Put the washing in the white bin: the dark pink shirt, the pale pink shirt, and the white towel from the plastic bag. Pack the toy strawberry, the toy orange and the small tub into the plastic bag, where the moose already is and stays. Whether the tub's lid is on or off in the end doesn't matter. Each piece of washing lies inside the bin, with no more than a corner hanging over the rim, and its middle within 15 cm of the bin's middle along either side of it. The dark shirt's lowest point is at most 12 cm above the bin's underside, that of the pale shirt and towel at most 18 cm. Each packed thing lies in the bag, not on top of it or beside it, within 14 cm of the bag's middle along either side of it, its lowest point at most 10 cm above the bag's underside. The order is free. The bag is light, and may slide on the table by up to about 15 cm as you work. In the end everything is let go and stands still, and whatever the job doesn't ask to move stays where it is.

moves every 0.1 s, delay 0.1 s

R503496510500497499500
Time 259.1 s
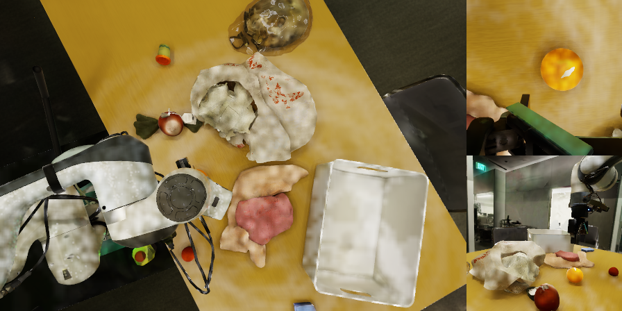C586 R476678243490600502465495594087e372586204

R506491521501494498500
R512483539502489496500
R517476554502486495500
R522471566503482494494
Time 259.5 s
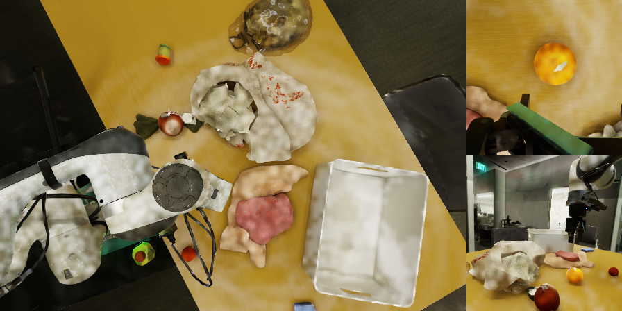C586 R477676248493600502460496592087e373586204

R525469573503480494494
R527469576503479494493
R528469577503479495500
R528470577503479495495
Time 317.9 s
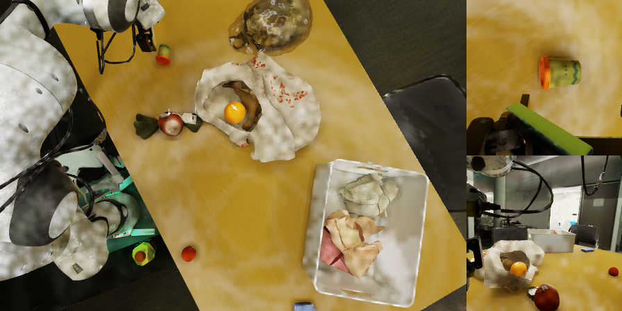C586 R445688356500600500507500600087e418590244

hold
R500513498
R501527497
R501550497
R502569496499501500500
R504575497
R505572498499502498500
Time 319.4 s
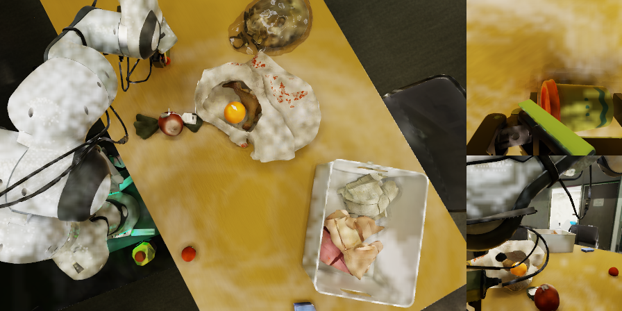C586 R444717356497600501507499600068e427596251

R502504499499501496460
R502505498499501498460
R502505498499501498460
R502505498500500499460
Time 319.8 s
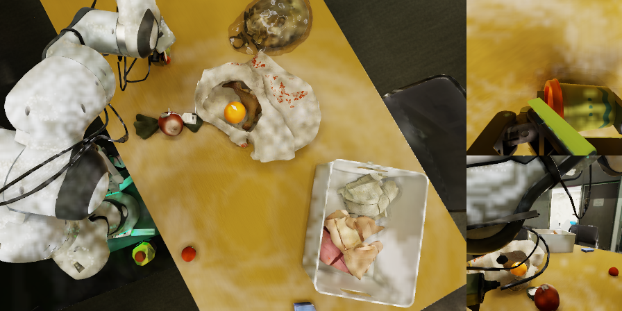C586 R445717356499600500508500600061e426596252

R502505498
R502505498
R501505497
R501505497
R501504497
R501504497
R501504497
R501504497
R501504497
R501504497
R501504497
R501504497
R501492497
R501479497
R501456497
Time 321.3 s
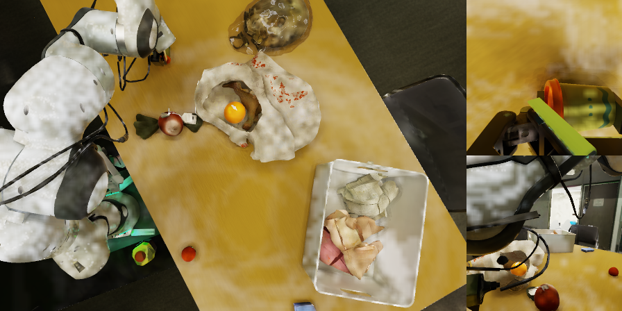C586 R445717356500600500508500600061e425595251

R500433497
R502414493499501502490
R503403489499501503490
R516414474501505506490
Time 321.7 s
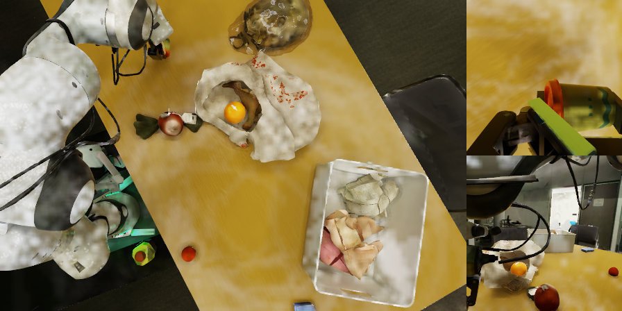C586 R448699356502600501511499599061e420591246

R528429461502509509490
R543457448503512512490
R551479440503514514490
R553494436504516515490
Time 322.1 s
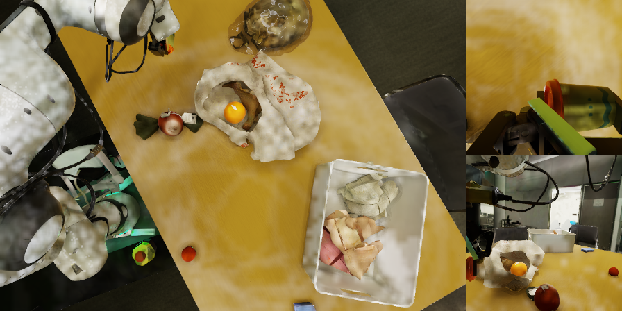C586 R460683345495600504525497597061e415586237

R551501436505516515490
R549501438505516515490
R547498441506516514490
R546497443506517514490
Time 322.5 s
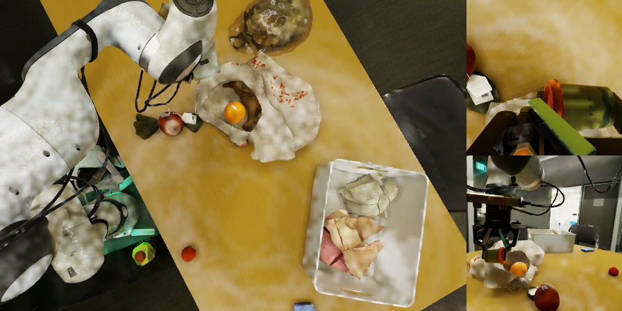C586 R478685328486599509542498591061e415585232

R545497445507517514490
R537511454507515514490
R529525463507513513490
R508542485506508510490
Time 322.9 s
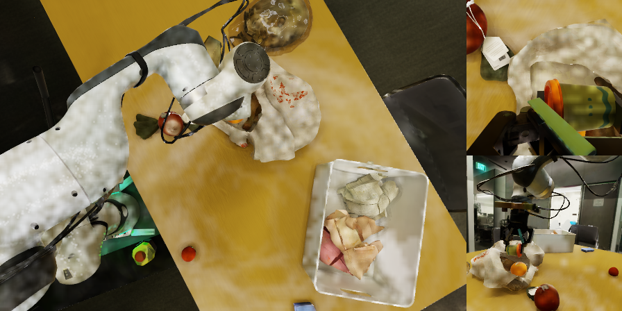C586 R494688309479596517560499580061e419585228

R492553505505503507490
R482553518504500504490
R478548522504498503490
R481534521504498502490
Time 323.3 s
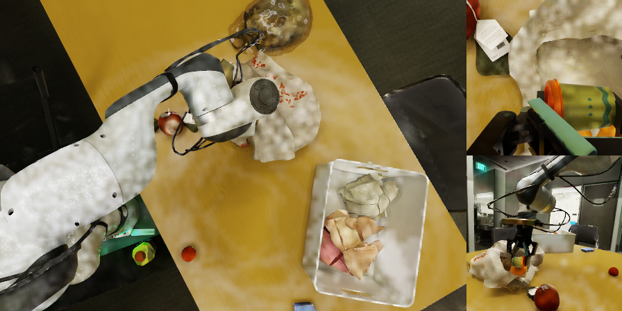C586 R495704306474595520565502576061e425587229

R485523518504498502490
R491510514504499502514
R494501512504499501511
R495496511504499501511
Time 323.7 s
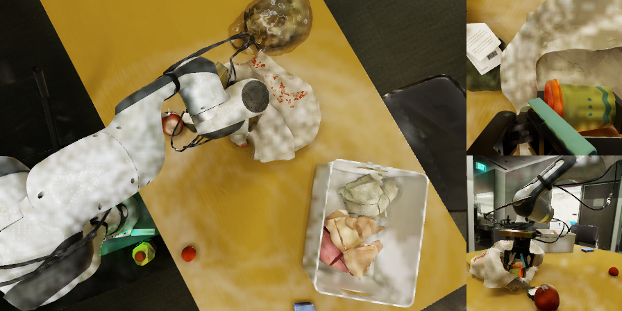C586 R492713308474594519564502577067e429589232

R495495510504499501500
R494495510504499502500
R494495510504499502500
R495495508504498501500
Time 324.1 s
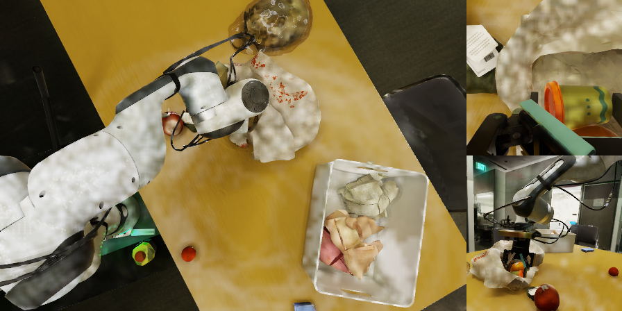C586 R492713309473594521565502576072e429589232

R498496504503499501500
R500497501
R502498498
R501498498
